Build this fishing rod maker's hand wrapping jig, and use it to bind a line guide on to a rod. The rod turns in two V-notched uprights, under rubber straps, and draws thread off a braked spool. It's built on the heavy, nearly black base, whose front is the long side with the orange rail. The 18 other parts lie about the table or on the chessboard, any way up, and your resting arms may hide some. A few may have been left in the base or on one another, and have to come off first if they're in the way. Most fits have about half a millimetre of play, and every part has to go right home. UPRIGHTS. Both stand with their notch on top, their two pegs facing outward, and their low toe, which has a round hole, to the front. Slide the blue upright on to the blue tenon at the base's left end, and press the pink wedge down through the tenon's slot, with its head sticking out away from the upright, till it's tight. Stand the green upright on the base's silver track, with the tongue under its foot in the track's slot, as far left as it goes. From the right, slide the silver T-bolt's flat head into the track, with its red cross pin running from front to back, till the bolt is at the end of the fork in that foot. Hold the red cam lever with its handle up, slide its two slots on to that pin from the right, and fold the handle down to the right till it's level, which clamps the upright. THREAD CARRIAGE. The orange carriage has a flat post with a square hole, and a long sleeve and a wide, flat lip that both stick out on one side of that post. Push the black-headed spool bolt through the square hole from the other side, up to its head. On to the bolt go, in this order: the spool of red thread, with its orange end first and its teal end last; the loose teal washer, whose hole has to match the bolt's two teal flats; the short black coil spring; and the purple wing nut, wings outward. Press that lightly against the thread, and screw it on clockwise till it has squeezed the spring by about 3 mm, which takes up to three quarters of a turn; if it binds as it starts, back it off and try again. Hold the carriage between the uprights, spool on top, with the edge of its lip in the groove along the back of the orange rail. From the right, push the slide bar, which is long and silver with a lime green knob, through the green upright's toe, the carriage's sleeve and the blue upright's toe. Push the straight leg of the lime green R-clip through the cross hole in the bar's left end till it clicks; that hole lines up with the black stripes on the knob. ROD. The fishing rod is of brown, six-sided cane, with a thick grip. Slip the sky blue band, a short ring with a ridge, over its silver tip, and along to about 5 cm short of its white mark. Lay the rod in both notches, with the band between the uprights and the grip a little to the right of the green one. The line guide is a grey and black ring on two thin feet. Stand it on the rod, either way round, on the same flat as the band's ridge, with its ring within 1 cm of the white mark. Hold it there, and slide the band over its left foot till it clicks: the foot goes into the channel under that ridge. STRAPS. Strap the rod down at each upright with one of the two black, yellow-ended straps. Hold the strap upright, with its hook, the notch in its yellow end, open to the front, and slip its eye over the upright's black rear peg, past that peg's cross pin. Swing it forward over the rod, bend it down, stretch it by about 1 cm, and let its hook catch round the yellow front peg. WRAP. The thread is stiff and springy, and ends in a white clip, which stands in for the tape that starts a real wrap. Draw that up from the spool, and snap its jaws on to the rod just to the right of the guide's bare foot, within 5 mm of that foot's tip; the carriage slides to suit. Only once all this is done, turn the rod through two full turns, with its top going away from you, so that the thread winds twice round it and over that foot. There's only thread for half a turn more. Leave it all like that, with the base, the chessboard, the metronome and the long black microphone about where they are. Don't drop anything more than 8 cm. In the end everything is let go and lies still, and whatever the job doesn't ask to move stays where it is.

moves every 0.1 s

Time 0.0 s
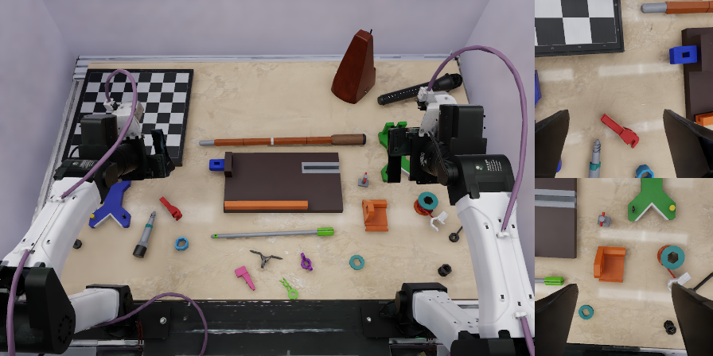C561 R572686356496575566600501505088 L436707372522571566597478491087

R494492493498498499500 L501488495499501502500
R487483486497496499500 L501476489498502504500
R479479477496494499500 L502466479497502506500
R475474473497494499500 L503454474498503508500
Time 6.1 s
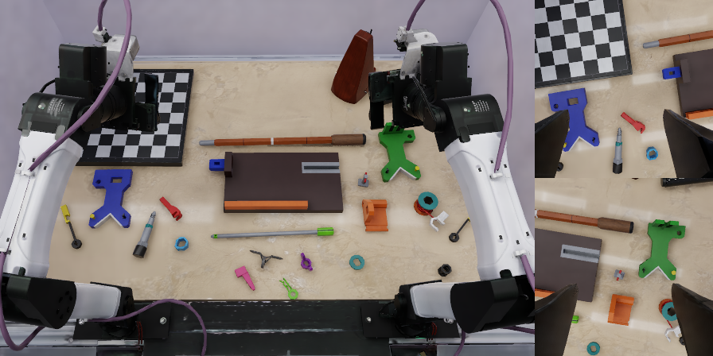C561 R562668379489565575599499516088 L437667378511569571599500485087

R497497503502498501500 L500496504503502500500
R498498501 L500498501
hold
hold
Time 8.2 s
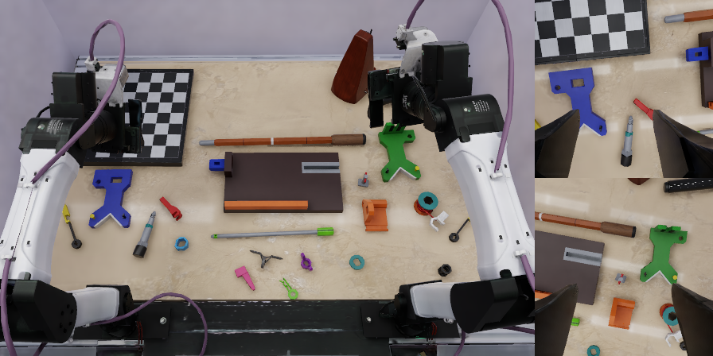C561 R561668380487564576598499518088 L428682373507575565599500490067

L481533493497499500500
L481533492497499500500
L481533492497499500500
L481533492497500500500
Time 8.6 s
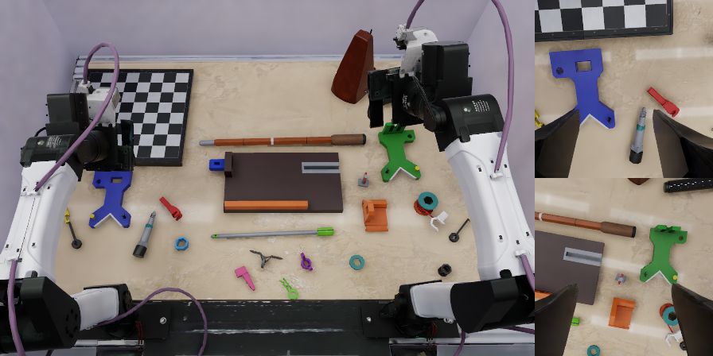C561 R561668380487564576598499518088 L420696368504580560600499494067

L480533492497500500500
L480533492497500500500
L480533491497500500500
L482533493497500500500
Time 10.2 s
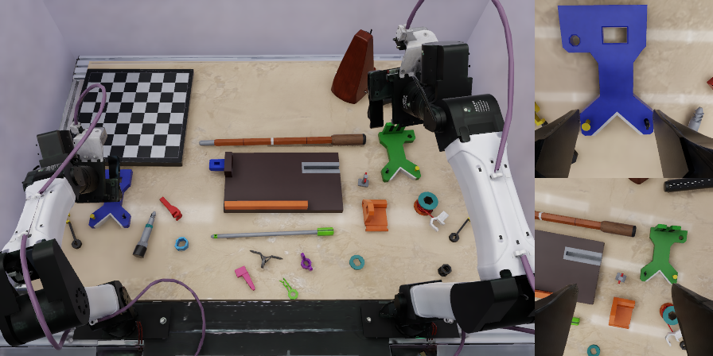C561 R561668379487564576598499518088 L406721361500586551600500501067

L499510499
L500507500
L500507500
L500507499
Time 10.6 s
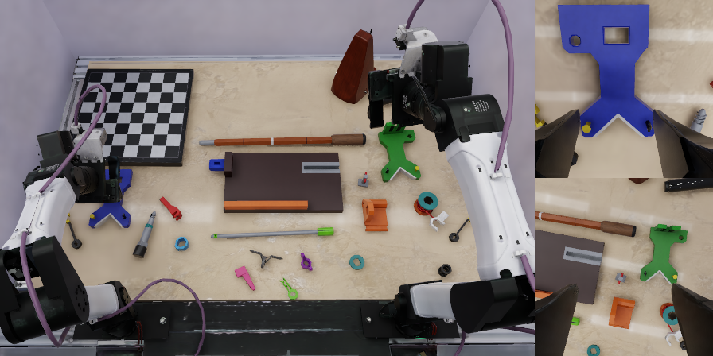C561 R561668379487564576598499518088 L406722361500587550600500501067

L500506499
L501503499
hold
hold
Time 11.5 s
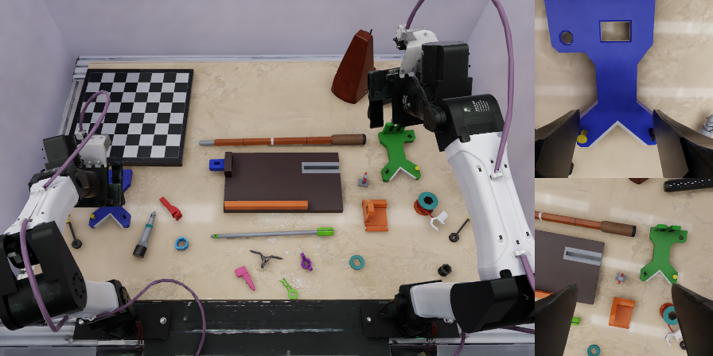C561 R561668379487564576598499518088 L406729361501588547600498501067

L501512511504500501500
L501511512504500501500
L502511511503500501500
L503506510
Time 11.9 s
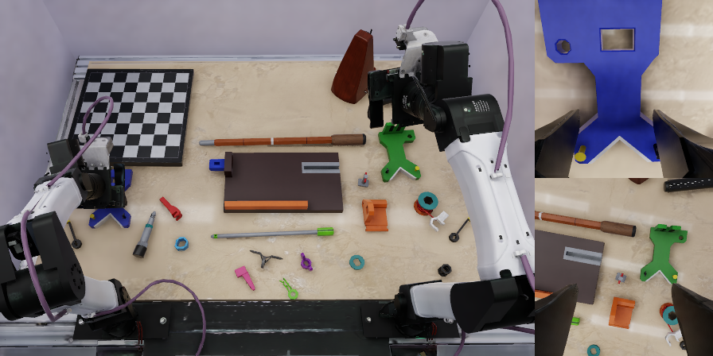C561 R561668379487564576598499518088 L405733363501588548600499500067

L503505509
L503505508
L502507507
L503508506
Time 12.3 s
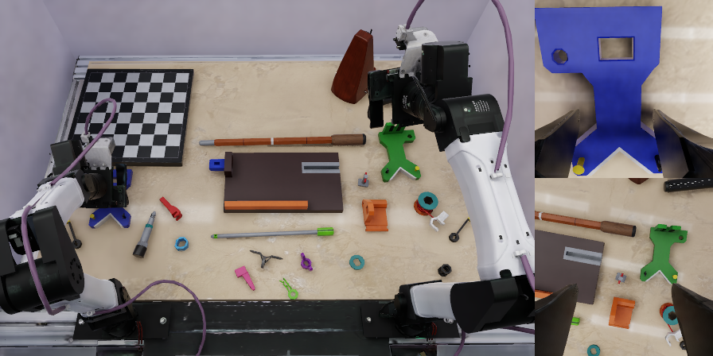C561 R561668379487564576598499518088 L405735364501587549600499500067

L503506506
L503503505
L502502503
L503502501
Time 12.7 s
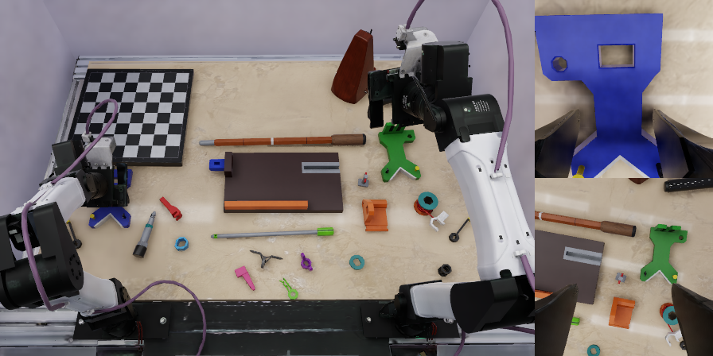C561 R561668379487564576598499518088 L405736365501586550600500499067

L503502500
L503502500
L503502500
L502502499
L501502499
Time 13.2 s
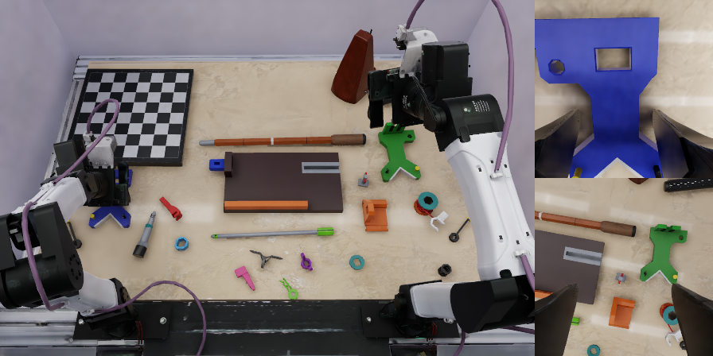C561 R561668379487564576598499518088 L406736366501586551600499500067

L500502498
L500502498
L500502498
L500502498
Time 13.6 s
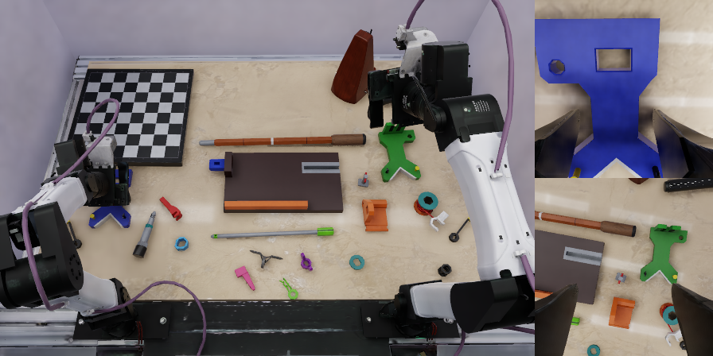C561 R561668379487564576598499518088 L406736366500586551600499501067

L500502498
L500502498499500500460
L501502498499501500460
L499502498499500500472
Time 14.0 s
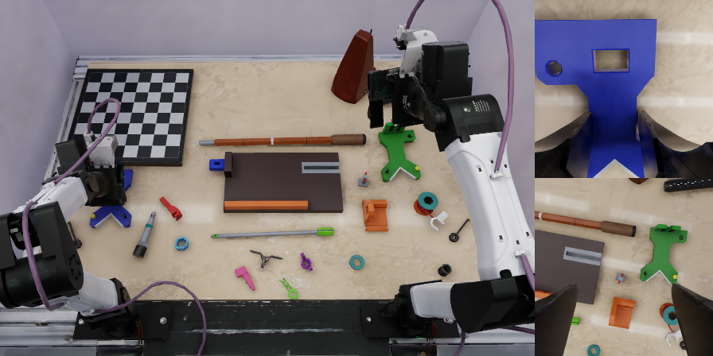C561 R561668379487564576598499518088 L407736366501586551600498500039

L498501497499500501489
L498501497499500501489
L498501497499500501489
L498494497
L498486497
L498479497
L498471497
L498472499
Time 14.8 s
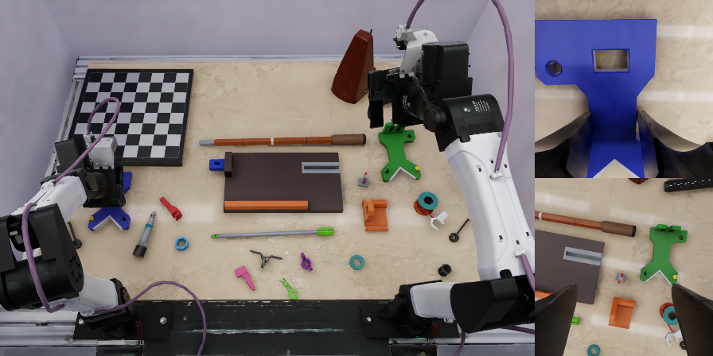C561 R561668379487564576598499518088 L407736364500588548600499501040

L497474504
L497476510506501501490
L496476513507501501490
L496476514507501501490
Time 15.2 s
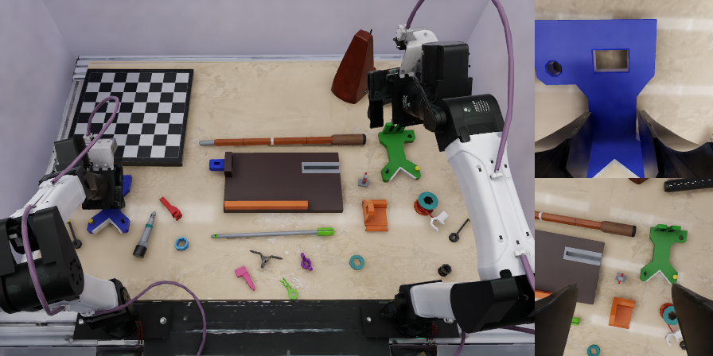C561 R561668379487564576598499518088 L407735362501590544600498502040

L496477514507501501490
L497478514508501501490
L498485511506501501490
L500493506503501500490
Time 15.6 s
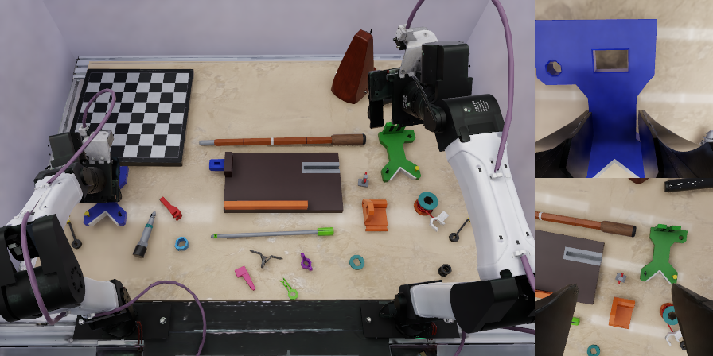C561 R561668379487564576598499518088 L406729365499587549600500501040

L501499504
L501501502
L501502501
L501502500
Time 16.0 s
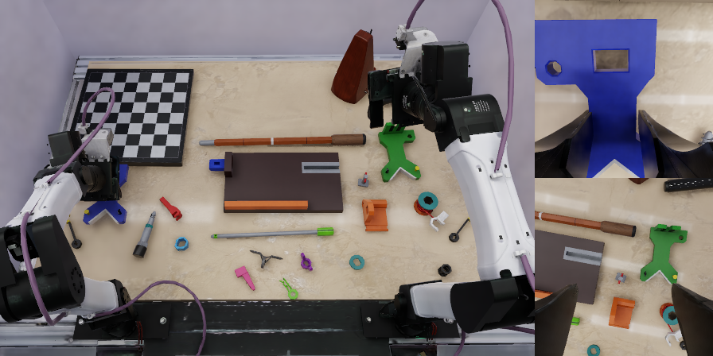C561 R561668379487564576598499518088 L406728365500587550600500500040

L500502500
L500503500
L500503500
L500502500
hold
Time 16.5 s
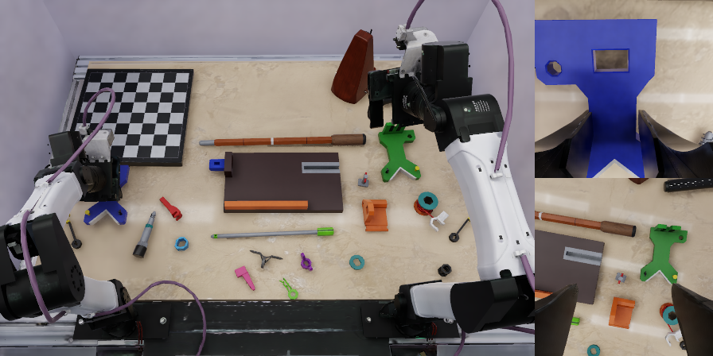C561 R561668379487564576598499518088 L407729365501587549600499500040

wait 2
L499499500501492500490
L499499500501484500490
L498500500501476500490
L497500500501471500490
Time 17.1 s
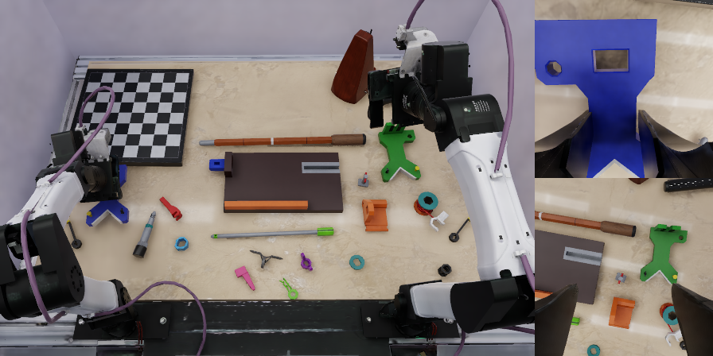C561 R561668379487564576598499518088 L407729366496587549599499511040

L496500500502469501490
L494500499502467501490
L493500499502466501490
L492501498502466501490
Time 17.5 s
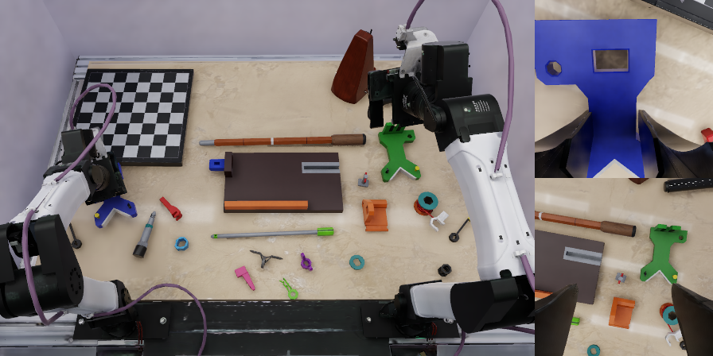C561 R561668379487564576598499518088 L407729366484587546593498536040

L492501498501465501490
L492502498500465502490
L492501497500465502490
L492501495500466502490
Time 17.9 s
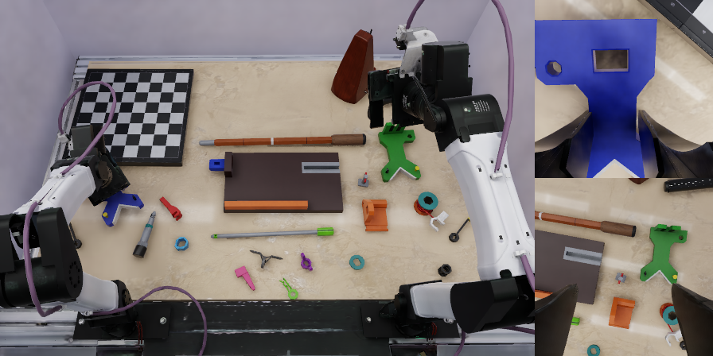C561 R561668379487564576598499518088 L406730368472587541579497561040

L492501493500465502490
L491502492499465502490
L492502492499465503490
L491502491498466503490
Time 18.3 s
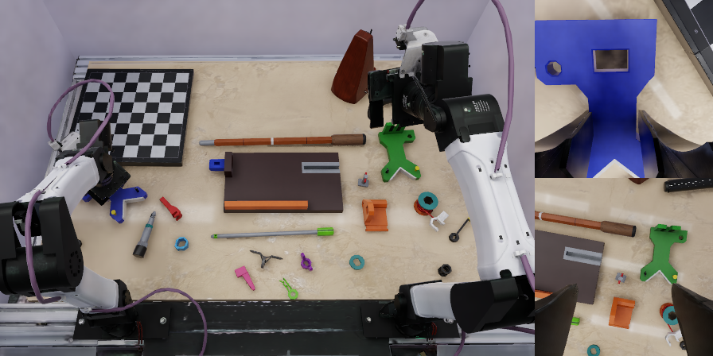C561 R561668379487564576598499518088 L405730368464587533562496579040

L491501489498466504490
L491501488498466504490
L491501487498466504490
L492502487497466505490
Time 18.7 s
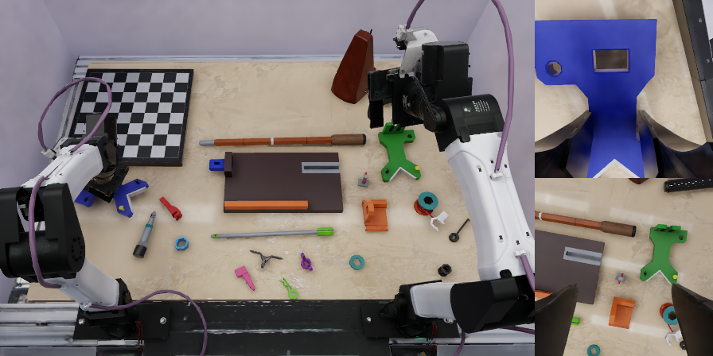C561 R561668379487564576598499518088 L404730369457588520533495594040

L492502486497466505490
L492502485496467505490
L492505484496475505490
L492507483496482506490
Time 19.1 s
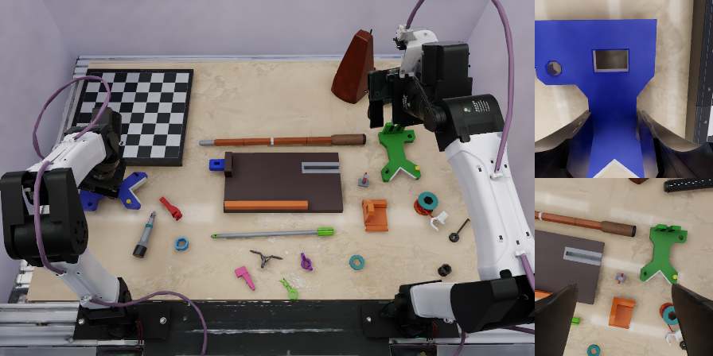C561 R561668379487564576598499518088 L404731370455589509508494600040

L492509483495489506490
L492509484495493507490
L492511485495495507490
L492512485495497507490
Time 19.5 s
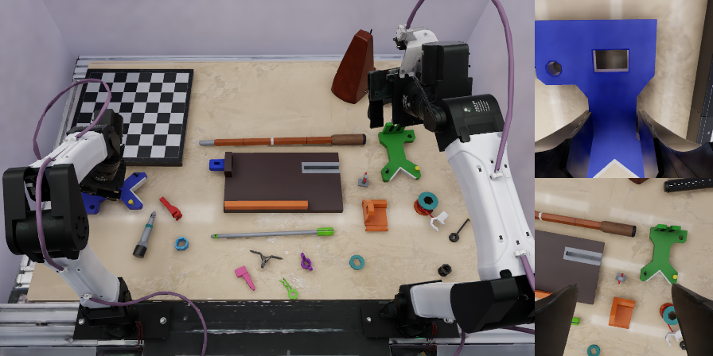C561 R561668379487564576598499518088 L403733369454589506502494600040

L492513485495498507490
L493511484495498506490
L493510482494498506490
L493508482494498506490
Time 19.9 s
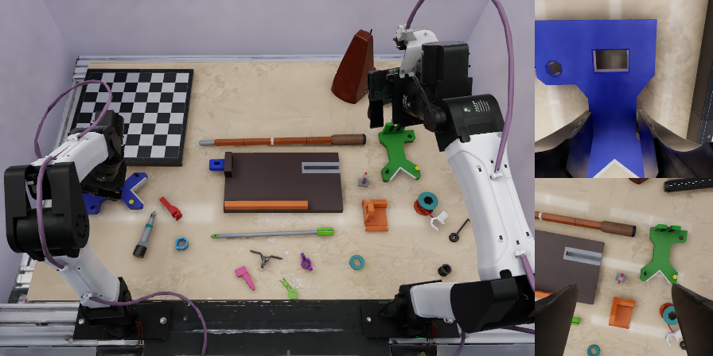C561 R561668379487564576598499518088 L403734370454589506502494600040

L493508482494498506490
L493508482494498506490
L493508482494498506490
L494507483494498505490
L496505487495498504490
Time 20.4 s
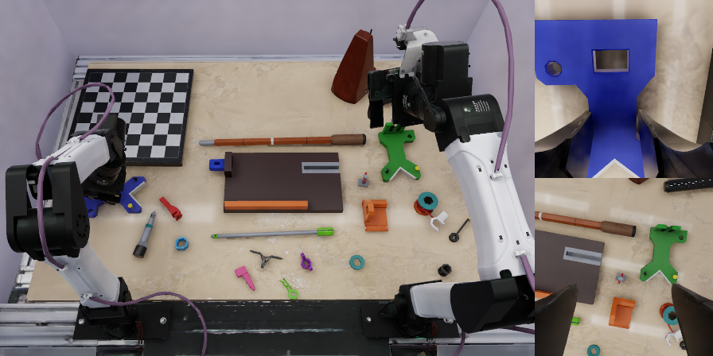C561 R561668379487564576598499518088 L402736368450587504501496600040

L498503491496499502490
L500501493497500501490
L500501494
L500502494
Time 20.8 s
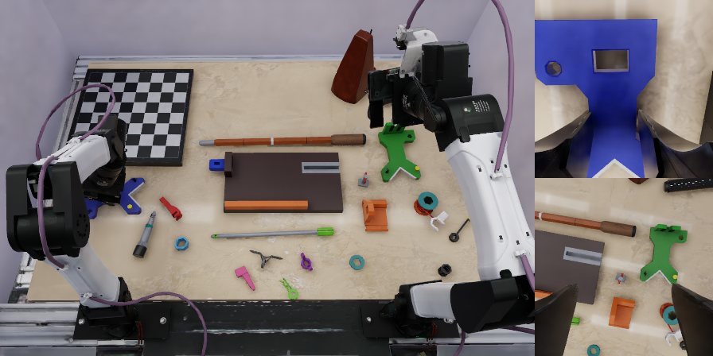C561 R561668379487564576598499518088 L402736367449586503500496600040

L500502494
L500502494
L500502494
L500502494
L500502494
L500501495
L500501495
L500501495
L500501497
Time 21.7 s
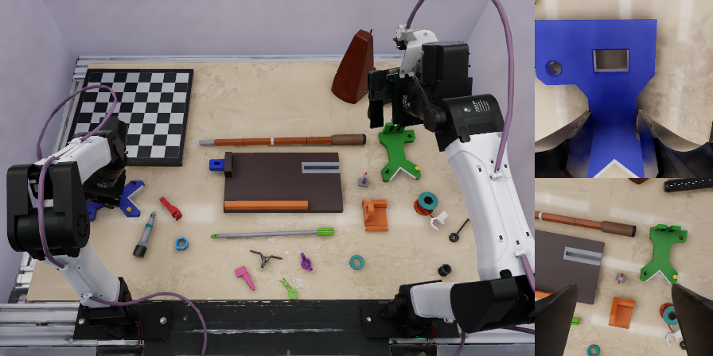C561 R561668379487564576598499518088 L401736366448586501500498600040

hold
L501500501
L501500501
L501500501
L502500501
L502500502
L502500502
L502500501
L502500501
L502500501500500499524
L501500501500500499524
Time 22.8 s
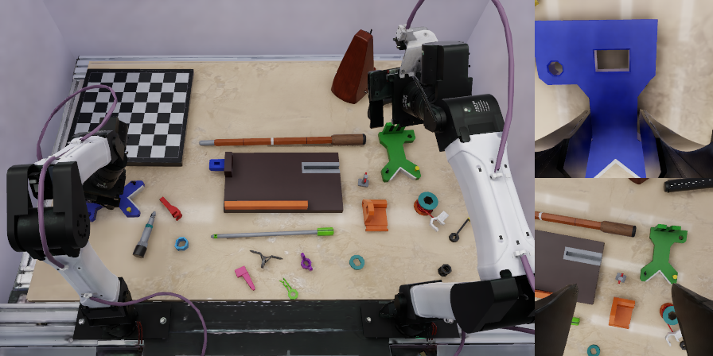C561 R561668379487564576598499518088 L401736364448585500501501600051

L501500502501500499520
L502501510504499498500
L502502512505499498500
L502501512505499498500
L502501512505499498500
L505496512505500498500
L507490512505500499500
L509481512505499499500
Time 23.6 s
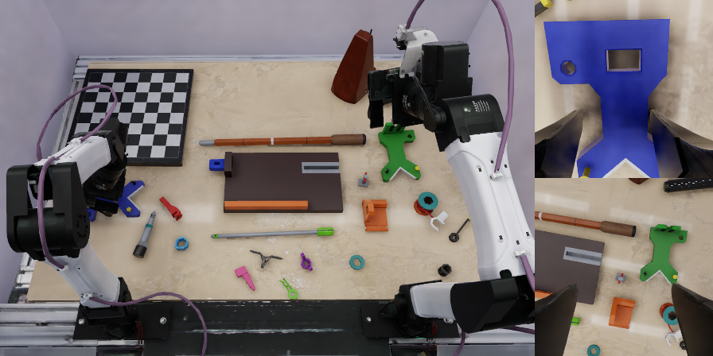C561 R561668379487564576598499518088 L401736363448585498501503600062

L511473511505499499500
L512467513506499499500
L511462518510498500500
L507467520508503499500
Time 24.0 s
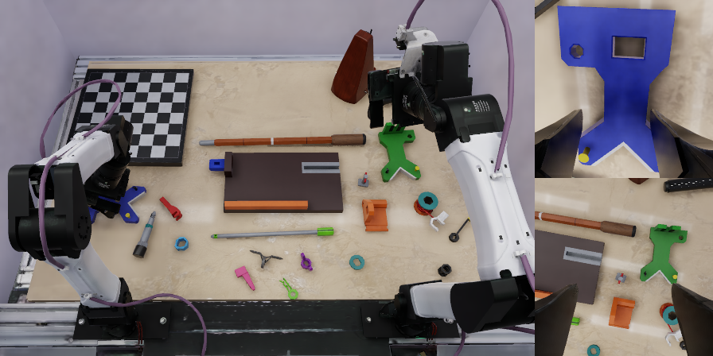C561 R561668379487564576598499518088 L405732360449586493504510599062

L503471520505510498500
L501477521501516497500
L500480522499520497500
L501481523498523497500
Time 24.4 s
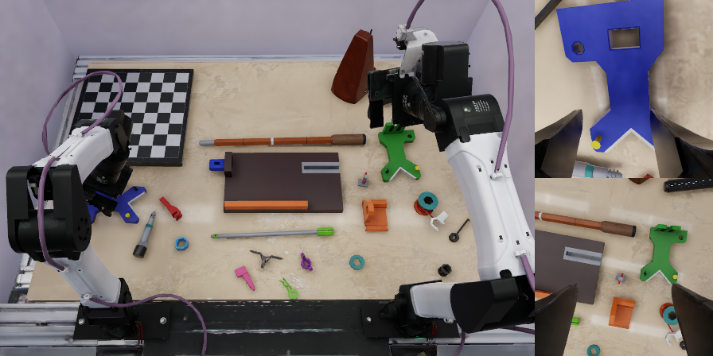C561 R561668379487564576598499518088 L406729360451587494520518596062

L500484523497524497500
L500487522496524497500
L500488522496525497500
L500488522497525497500
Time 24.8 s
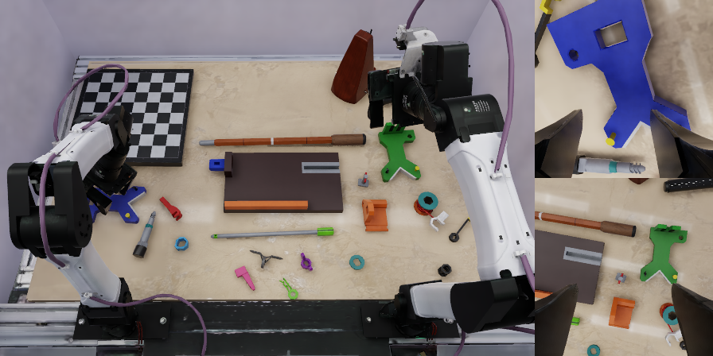C561 R561668379487564576598499518088 L406729360453588494543529585062

L501487522497525497500
L501487523497525497500
L500488524497525497500
L500489523497525496500
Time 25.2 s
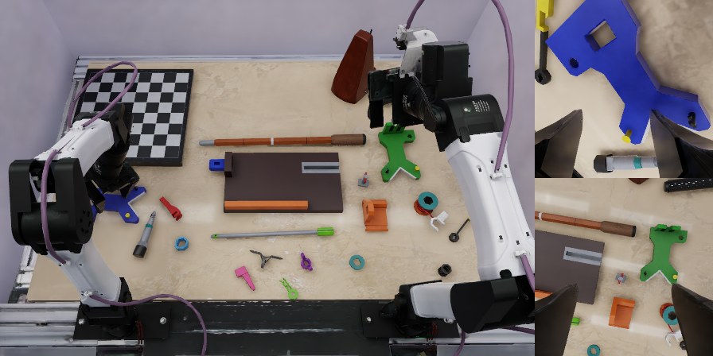C561 R561668379487564576598499518088 L406728360456589493563537568062

L501489523498526496500
L501488524498526496505
L501488525498526497505
L502489526499526497500
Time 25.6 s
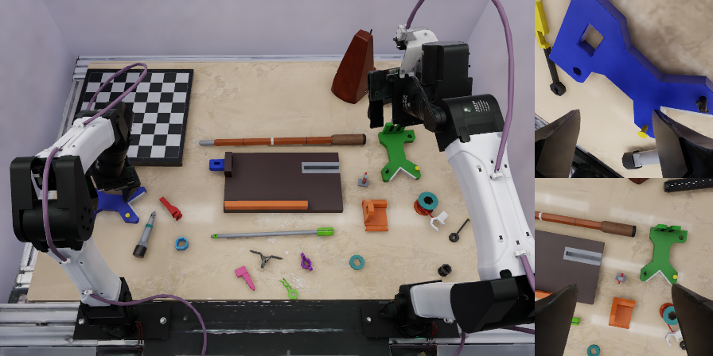C561 R561668379487564576598499518088 L406728359458590492578540548066

L502490525499526497500
L502490524499526496500
L502489525499526496500
L503489525499526496500
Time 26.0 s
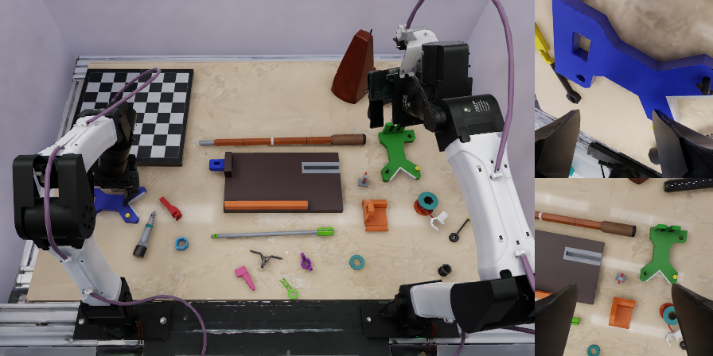C561 R561668379487564576598499518088 L406728358460591492590541518066

L503489526499527496500
L503490525499527496500
L503490525499527496500
L503490525500526496500
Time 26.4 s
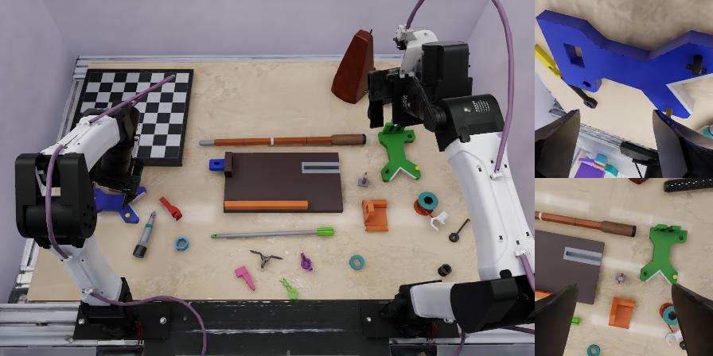C561 R561668379487564576598499518088 L406727358462592491592537490066

L504490525500526496500
L504490524500526496500
L504491524500527495500
L504491523500527495500
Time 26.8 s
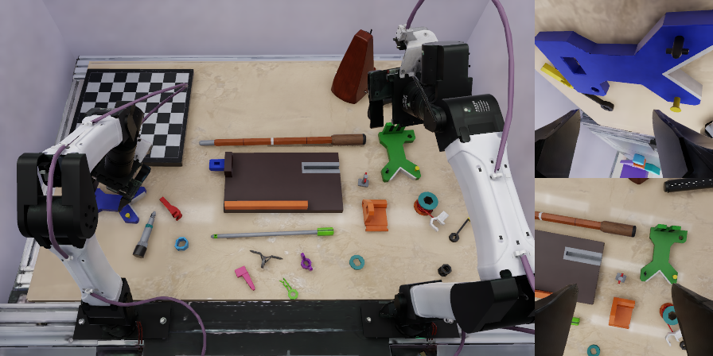C561 R561668379487564576598499518088 L407727358464593491589532466066

L504491522500527495500
L505491521500527495500
L505491520500527495500
L505491519500527495500
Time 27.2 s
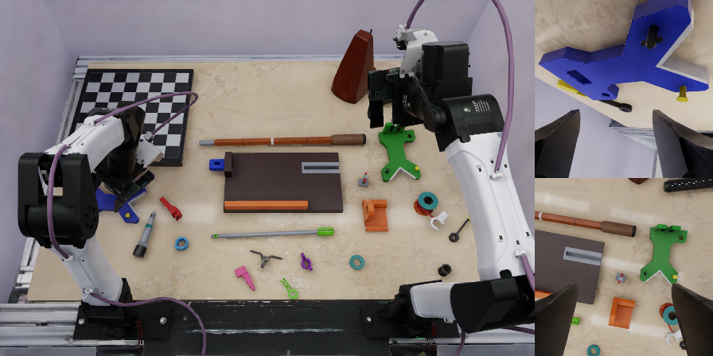C561 R561668379487564576598499518088 L407727359466594491578523441066

L505491518500527495500
L505491517500527495500
L505490517501528495500
L505488517501528495500
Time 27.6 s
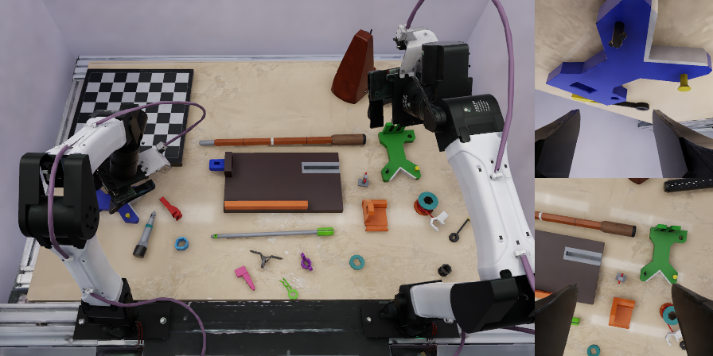C561 R561668379487564576598499518088 L406727359468594490558510419066

L505487517502528495500
L505487518503528495500
L505488517502528495500
L505489518502527494500
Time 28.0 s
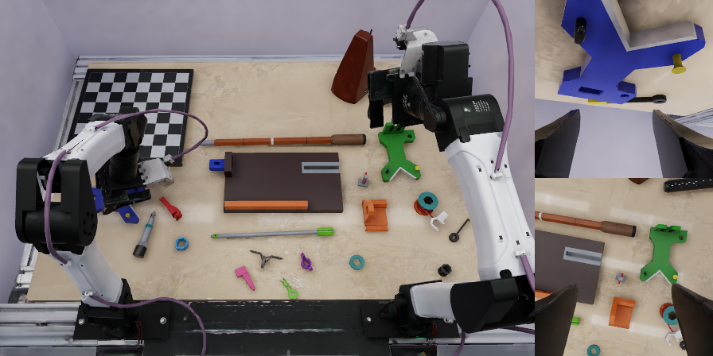C561 R561668379487564576598499518088 L406726358469595490534501406066

L505489519503527494500
L505490518502527494500
L504489517503527494500
L504489519505520495500
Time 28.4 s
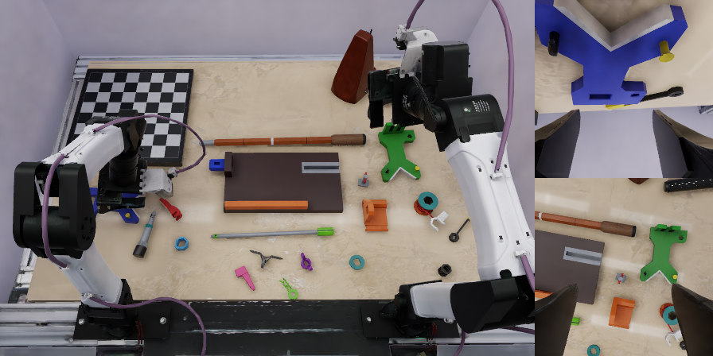C561 R561668379487564576598499518088 L406727358471595489511492401066

L504489518507512496500
L504489518509505497500
L504489517510502498500
L504489516511500498500
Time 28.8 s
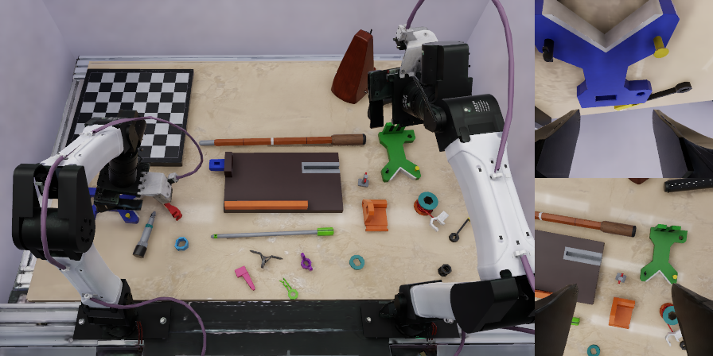C561 R561668379487564576598499518088 L406726359472595490500489401066

L504489516511499498500
L503490515510498498500
L502492512508498498500
L501496509505498499500
